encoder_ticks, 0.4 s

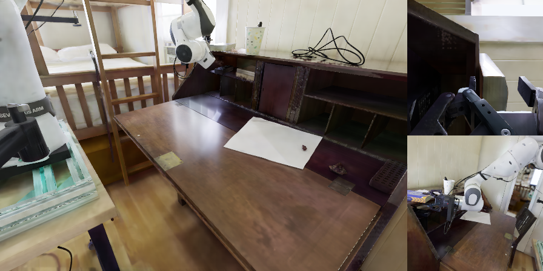R joints 5 36 2 -101 150 128 -71, 817 183 275, 86 50 1, -1 0 100, 60. Camera 41 -679 354, 57 67 -47, 76 -65 0
2109,2460,2071,898,3755,3501,1235,60

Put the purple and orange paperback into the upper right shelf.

2110,2473,2071,923,3747,3519,1252,60
